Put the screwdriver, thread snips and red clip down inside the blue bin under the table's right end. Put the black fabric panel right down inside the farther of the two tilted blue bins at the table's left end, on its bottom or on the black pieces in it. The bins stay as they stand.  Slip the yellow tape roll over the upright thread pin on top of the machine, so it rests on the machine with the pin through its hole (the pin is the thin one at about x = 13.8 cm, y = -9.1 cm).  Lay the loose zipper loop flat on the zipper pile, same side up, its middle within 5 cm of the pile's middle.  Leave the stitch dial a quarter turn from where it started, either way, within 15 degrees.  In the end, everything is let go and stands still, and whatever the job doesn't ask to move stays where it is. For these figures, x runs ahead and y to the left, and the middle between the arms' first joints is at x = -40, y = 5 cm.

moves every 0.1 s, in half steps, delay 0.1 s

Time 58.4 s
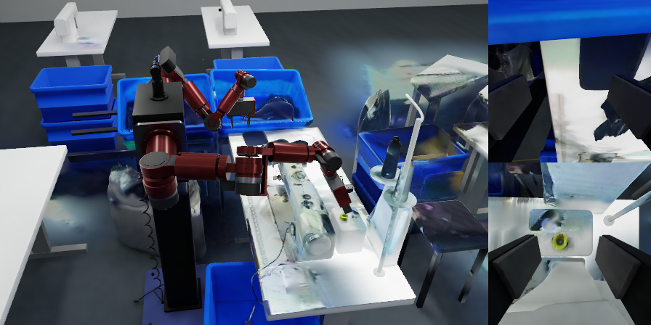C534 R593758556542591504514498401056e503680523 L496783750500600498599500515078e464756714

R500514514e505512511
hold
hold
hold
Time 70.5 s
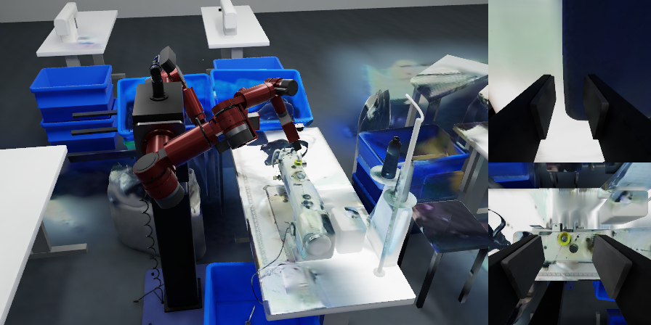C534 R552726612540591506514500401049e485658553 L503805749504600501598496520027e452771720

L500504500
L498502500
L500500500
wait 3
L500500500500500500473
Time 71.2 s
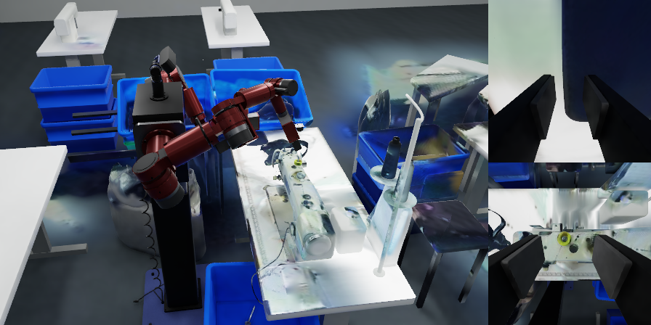C534 R552726612540591506514500401049e485658553 L503806749504600501598496520027e452771720

L500500500500500500473
L498498500500500500490
L500500500500500500493
L500500500500500500493
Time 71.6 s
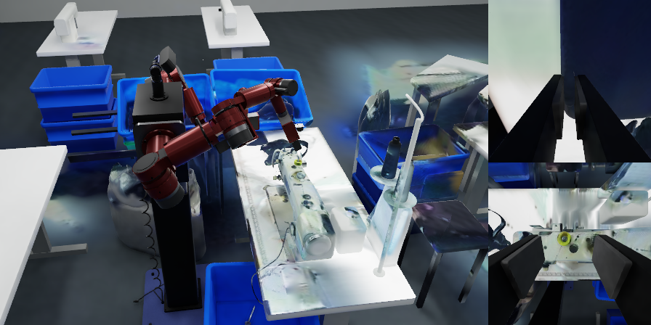C534 R552726612540591506514500401049e485658553 L503805749504600501598496520008e452770720

L500500500500500500492
L505464476
L512426453
L523410461
L527406475
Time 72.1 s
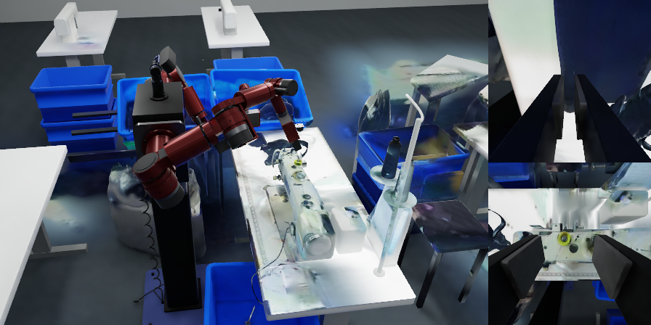C534 R552726612540591506514500401049e485658553 L504795743503600501598497520008e457766717

L536406489501500494493
L543406496503502492493
L550410505506502489493
L555412511506500485493
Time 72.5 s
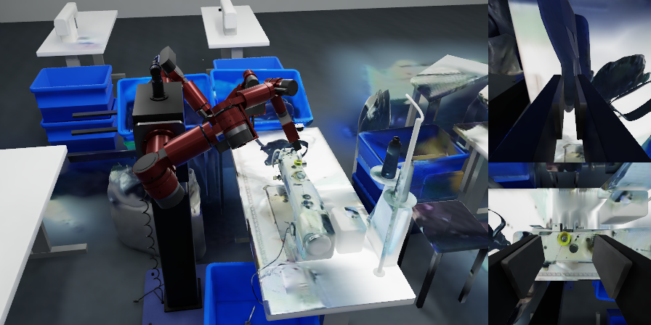C534 R552726612540591506514500401049e485658553 L512775741506600502598493519008e467753717

L558416516506500483492
L562418518506502483493
L560420520508502483493
L560420520508502483493
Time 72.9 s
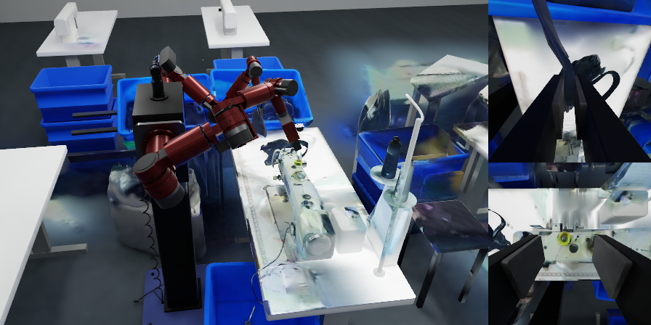C534 R552726612540591506514500401049e485658553 L525757744519598507597480517008e474741720

L533454510503500490493
L505488505
hold
hold
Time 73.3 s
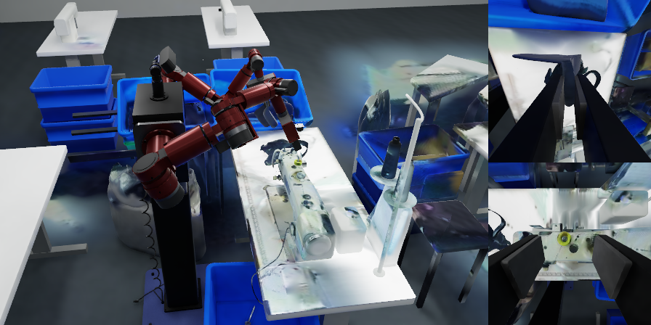C534 R552726612540591506514500401049e485658553 L531749746525596509595474516008e477735722

hold
hold
hold
hold
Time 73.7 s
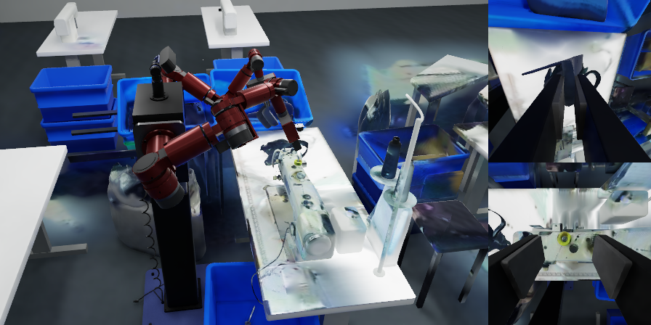C534 R552726612540591506514500401049e485658553 L531749746525596509595474516008e477735723

hold
L505500505e499500504
L519506523503500496493e500504512
L538514545507498491493e499508524
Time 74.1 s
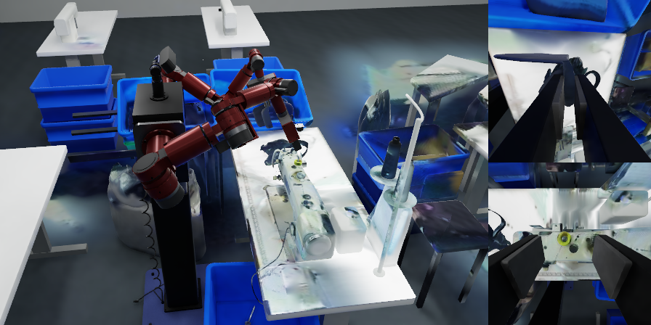C534 R552726612540591506514500401049e485658553 L532750747526596510595473516008e477735724

L550520565510498489493e499510534
L557524584512496487493e498510544
L561526601512496485493e497512552
L559528615514496484493e495510556
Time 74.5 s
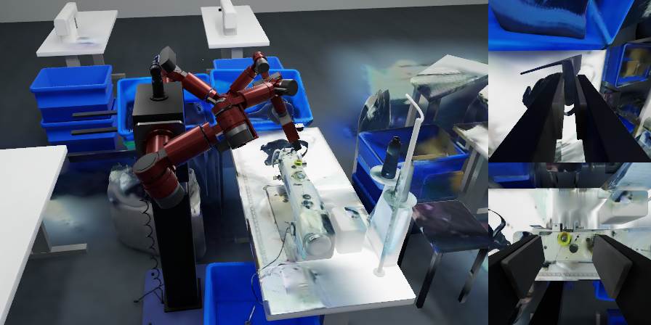C534 R552726612540591506514500401049e485658553 L544754763535592517591462515008e477737731

L554528622514494484493e492510557
L548526625514496484493e490508559
L538522626514496484493e488506557
L527520617514494486493e487504553
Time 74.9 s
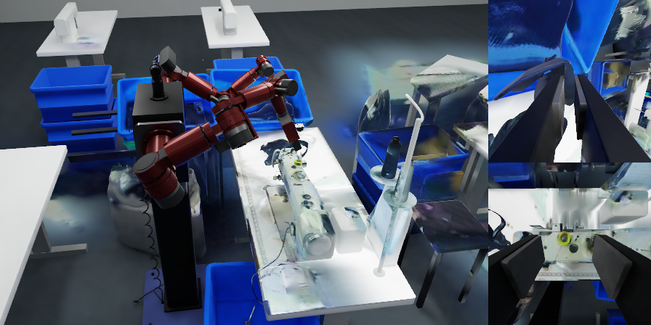C534 R552726612540591506514500401049e485658553 L557759789547583528584448513008e475739743

L518516605512496487493e488502547
L512512590509498491493e489500539
L505506567509496493493e492498529
L501502538504498497493e494502515
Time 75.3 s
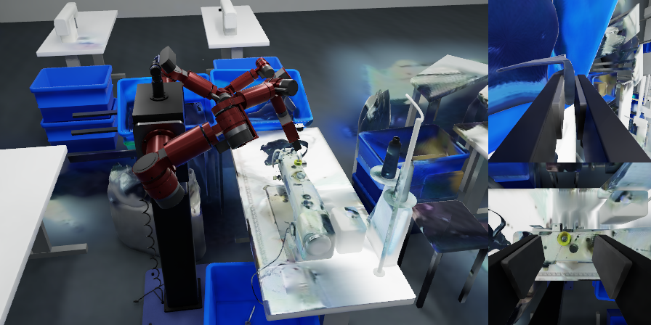C534 R552726612540591506514500401049e485658553 L562762810554576536578439510008e473740752

L500504514e499500506
hold
hold
hold
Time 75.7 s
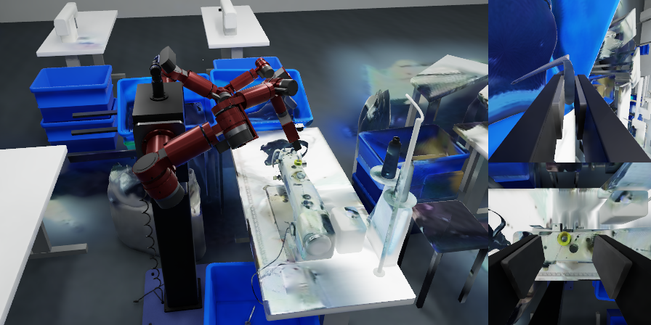C534 R552726612540591506514500401049e485658553 L562762813555575537578438510008e472739754

hold
hold
hold
L486506500499498504493e499504496
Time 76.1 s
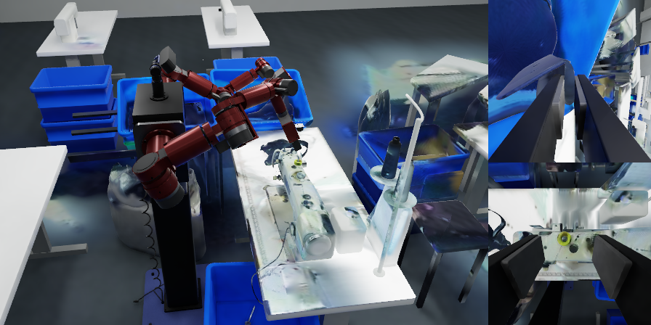C534 R552726612540591506514500401049e485658553 L562762813555575537578438510008e472740754

L450520499494498515493e497508492
L412534492487498524493e497512490
L397538486482498526493e496514487
L404536481481500524493e497510490
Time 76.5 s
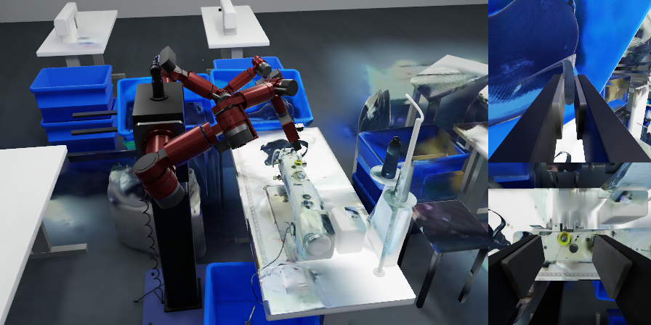C534 R552726612540591506514500401049e485658553 L547768812543584533586451515008e472741753

L437522486486500516493e499504494
L478506495495500505493e500502498
hold
hold
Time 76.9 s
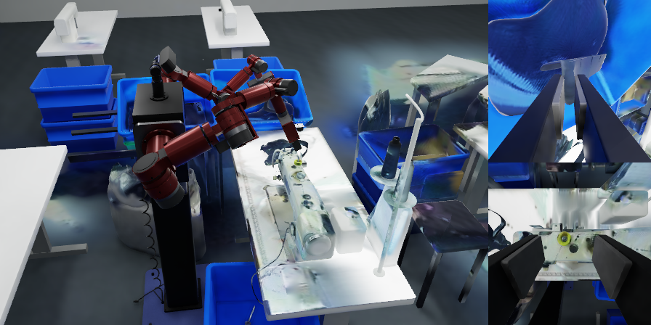C534 R552726612540591506514500401049e485658553 L536771810534590526590461518008e472742751

hold
hold
hold
hold
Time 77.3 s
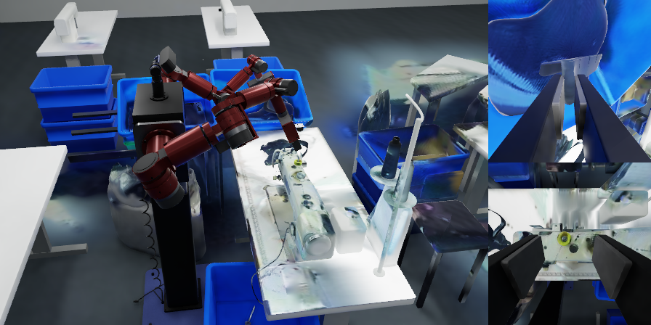C534 R552726612540591506514500401049e485658553 L536771810534590526590461518008e471742751

hold
L480534499495500505493e495512495
L432606493483500520493e483534488
L395650484474498529493e476548483
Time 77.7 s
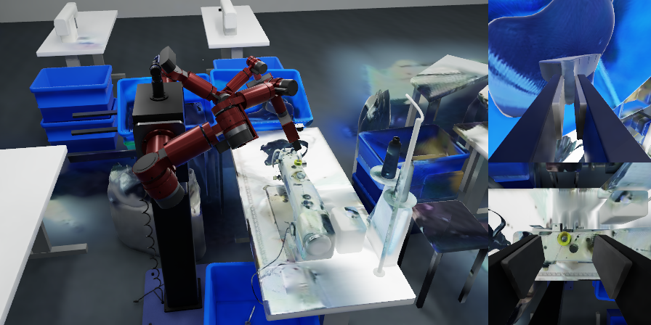C534 R552726612540591506514500401049e485658553 L532778810530593523592465519008e471744751

L412620482479498521493e478540485
L461550491493500509493e489520492
L467544492493500507493e491516493
L477536493493498505493e492514497
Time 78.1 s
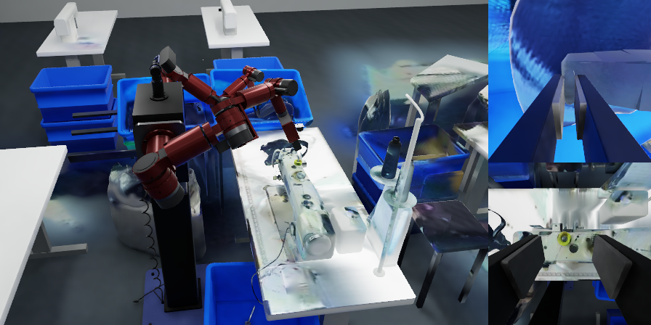C534 R552726612540591506514500401049e485658553 L521793809521597514595476521008e468750749

L476542487491498507493e493514493
L485530490496498503493e495510495
L492512497
hold
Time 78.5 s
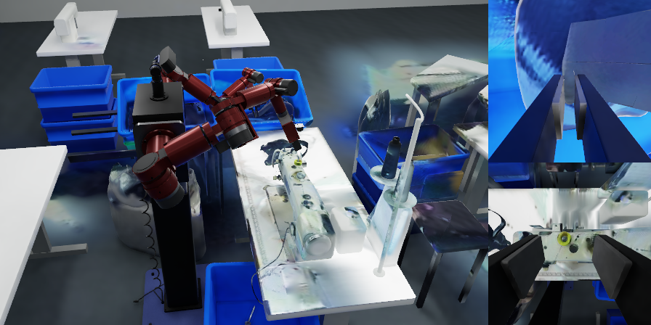C534 R552726612540591506514500401049e485658553 L518797807519598512595479523008e467751748

hold
hold
hold
hold
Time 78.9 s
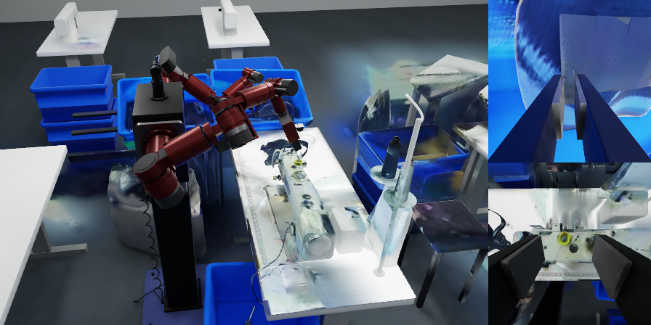C534 R552726612540591506514500401049e485658553 L518797807519597512595479523008e467751748

hold
L500500500500500500519
L500500500500500500519
L500500500500500500508
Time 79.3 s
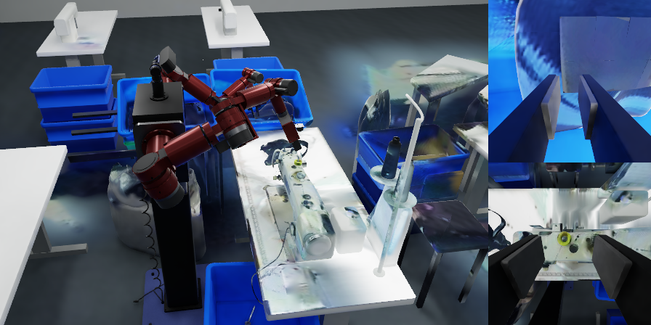C534 R552726612540591506514500401049e485658553 L518797807519597512595479523022e467751748

hold
hold
hold
L499458494502502502500
L498416488503504504500
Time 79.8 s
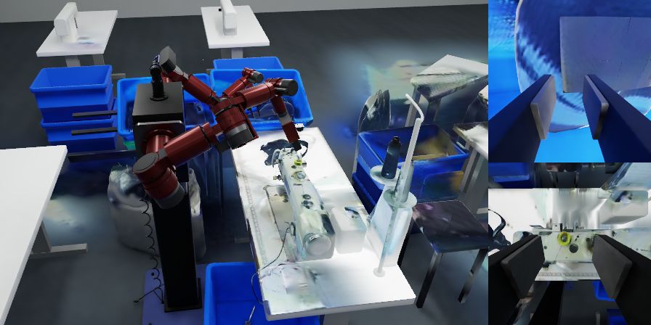C534 R552726612540591506514500401049e485658553 L518795807518598512595480523026e468750748

L519416466509514507500
L535430448515524512500
L542436441517528512500
L542438439517526512500
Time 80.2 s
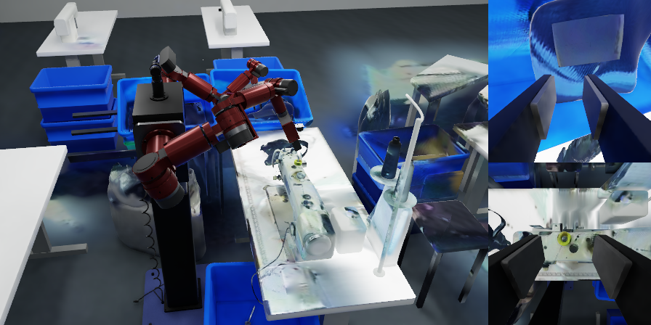C534 R552726612540591506514500401049e485658553 L522779799512598518599486509026e473743745

L542440439516526514500
L542440439516526514500
L542440439516526514500
L542440439516528514500
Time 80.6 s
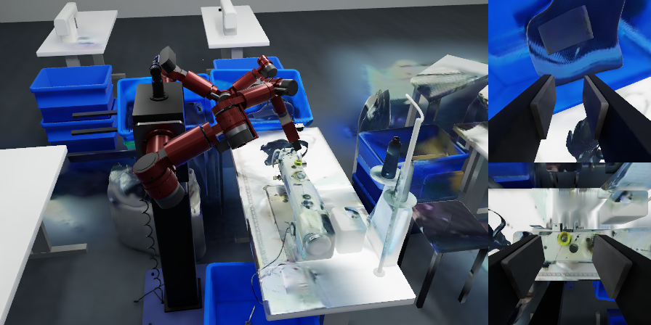C534 R552726612540591506514500401049e485658553 L530766786506596529599498488026e477735739

L523464467509516507500
L505490493
hold
hold
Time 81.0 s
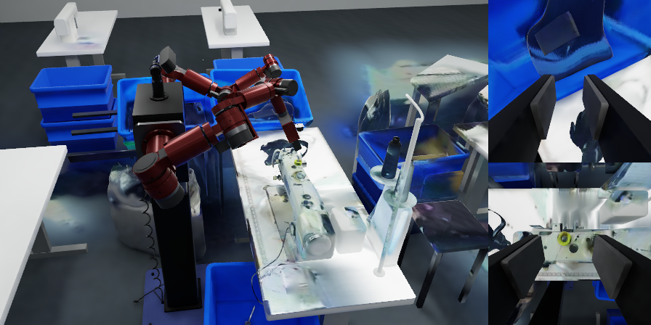C534 R552726612540591506514500401049e485658553 L535760780504594534598503478026e479730736

L503502496500502500500e500498500
L511508491500510502500e500502498
L520516483498522502500e499506496
L528524473496534501500e497514494
L533532462496542501500e495518491
L538538455496548501500e495520489
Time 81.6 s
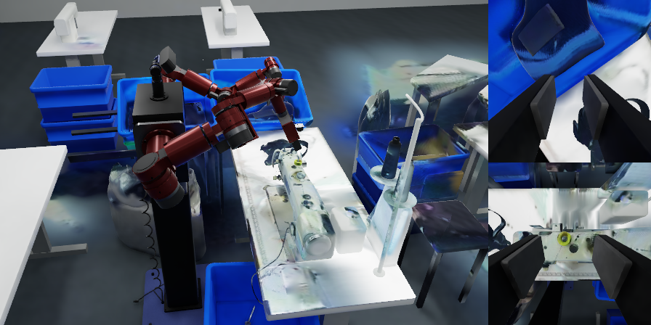C534 R552726612540591506514500401049e485658553 L540764775510595530591504458026e479731735

L542544445496556501500e494522487
L543546435496562501500e494524487
L544548425496564499500e492524487
L543550421496566497500e492526485
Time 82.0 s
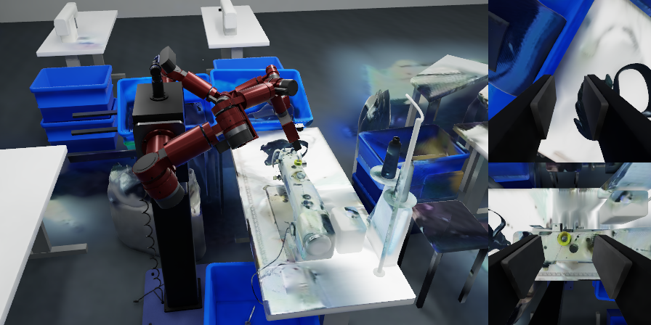C534 R552726612540591506514500401049e485658553 L550773762522596520563502422026e477736732

L540550414497568496500e490526483
L534546408497568494500e488528482
L529544403497566492500e488526484
L525542404497562490500e488526484
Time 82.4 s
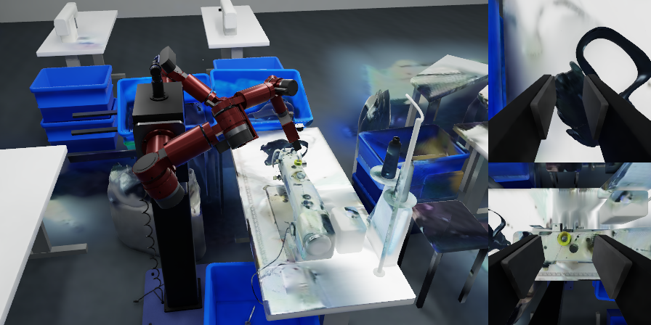C534 R552726612540591506514500401049e485658553 L559783743532595503514498401026e475742728

L521538406497558490500e488522486
L516532409498554488500e490520487
L511526417498550488500e490520487
L506522426498542488500e489516489
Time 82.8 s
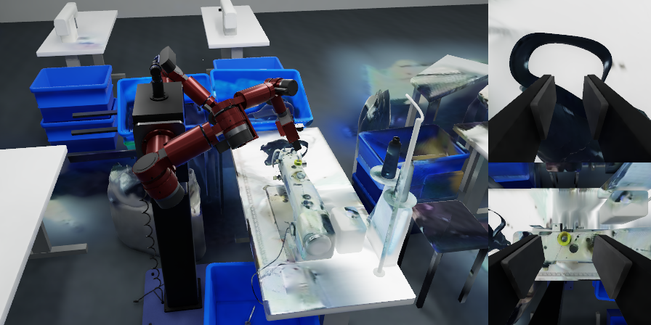C534 R552726612540591506514500401049e485658553 L564791722539591485469498405026e473747725

L504516436498534488500e489516489
L501514448497528492500e493512491
L501510462499520494500e495508495
L501506478499510496500e496506497
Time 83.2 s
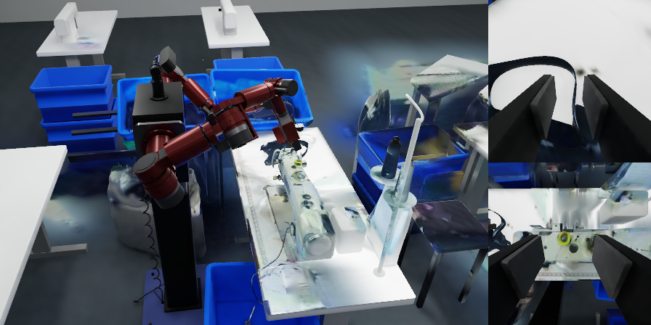C534 R552726612540591506514500401049e485658553 L565794709541587473446500416026e471750723

L499502494e498504498
hold
hold
hold
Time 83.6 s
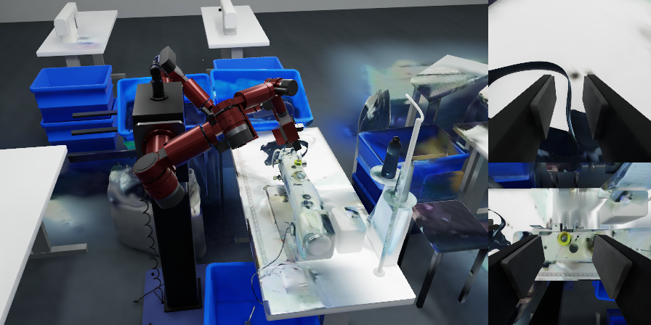C534 R552726612540591506514500401049e485658553 L565794707541587472443500418026e470750723

hold
L498512500
L496524501
L496516501
L496516503500502500500
L497524504
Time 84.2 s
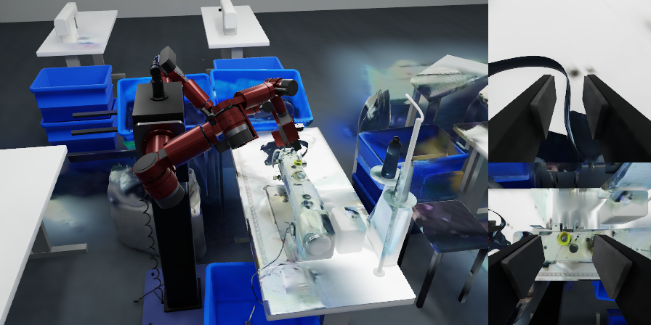C534 R552726612540591506514500401049e485658553 L564798707541586471443500418026e469752723

L497518504
L496516503
L496524503502502500500
L496516501
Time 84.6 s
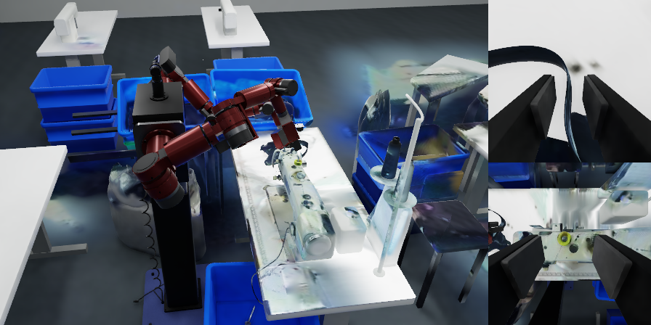C534 R552726612540591506514500401049e485658553 L564802708541586471442500418026e469754723

L498504502500500500474
L500500500500500500474
L500502500500500500491
hold
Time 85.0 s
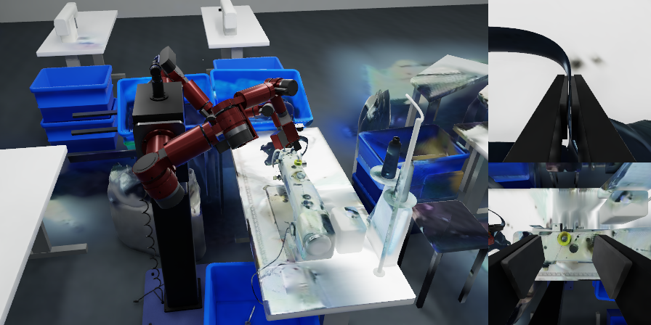C534 R552726612540591506514500401049e485658553 L563803708541587471442501419002e468754724

hold
hold
L488464498493500505499
L474430497487500508499
L466428496479498509499
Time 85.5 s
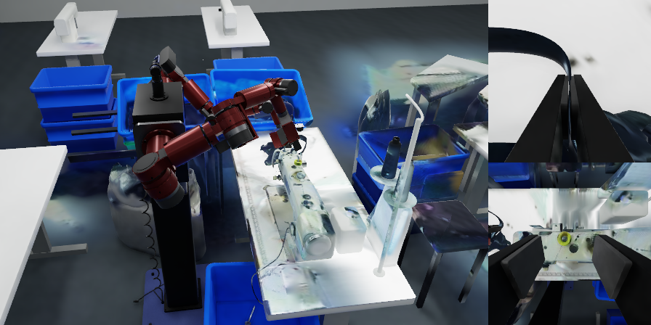C534 R552726612540591506514500401049e485658553 L561798708538587468442496419001e469753724

L456440494472498514500
L478468497485500508500
L500492502
hold
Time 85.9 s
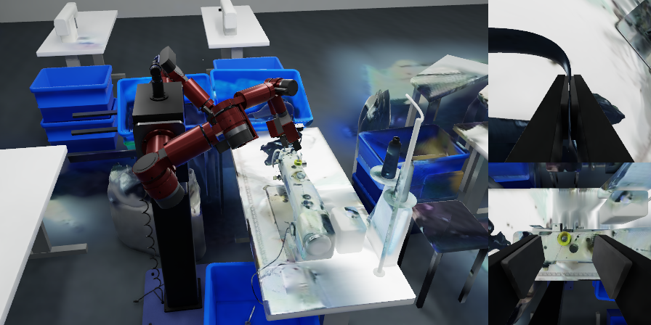C534 R552726612540591506514500401049e485658553 L555789707532584457443481420001e470752724

hold
L492504499e494510497
L470516498e476534495
L446528495e459556490
L430532493e447564487
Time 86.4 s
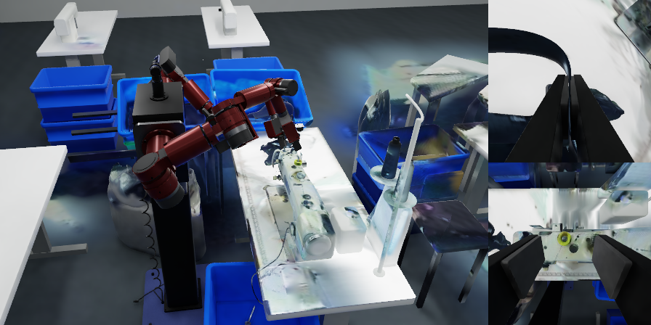C534 R552726612540591506514500401049e485658553 L550790707532584457443481420001e467756723

L433528491e449558487
L454520494e463538491
L480510497e484516496
L496502497
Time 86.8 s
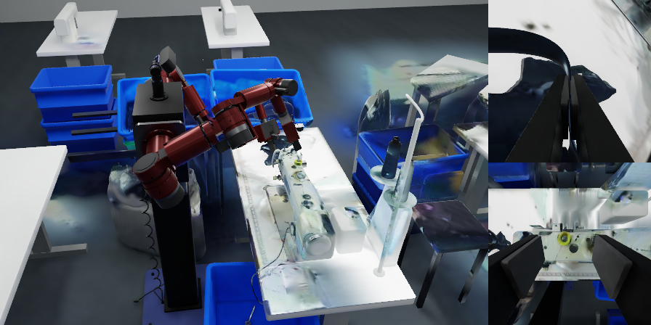C534 R552726612540591506514500401049e485658553 L539795706532584457443481420001e458766721

hold
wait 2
L500506500
L500512500498498500500
L498516502
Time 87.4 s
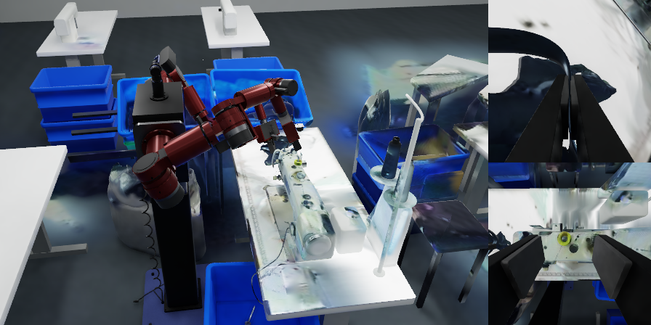C534 R552726612540591506514500401049e485658553 L539796706532584457443481420001e458766721

L498516502
L498514500
L498514500
L500508500500500500516
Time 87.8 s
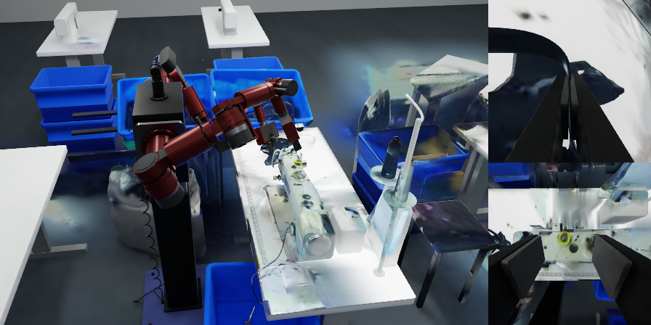C534 R552726612540591506514500401049e485658553 L538799706533584456443480420001e456767721

L500502500500500500515
L500502500500500500505
hold
hold
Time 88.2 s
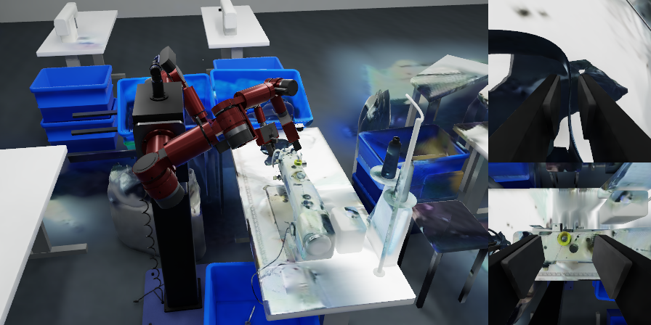C534 R552726612540591506514500401049e485658553 L538800706533584456443480420016e456767721

hold
L498462502
L496426503
L491416509500500498507
L480418513500500500507
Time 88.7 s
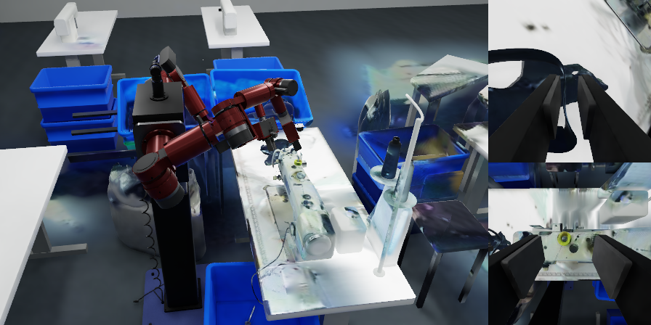C534 R552726612540591506514500401049e485658553 L537790707532584457443480420018e459765721

L476420515500498500509
L476420517500498498507
L489454509
L502488502
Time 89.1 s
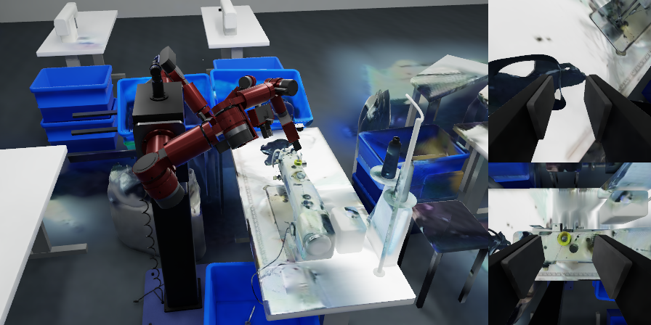C534 R552726612540591506514500401049e485658553 L531774710532585457444480420029e463760720

hold
hold
hold
hold
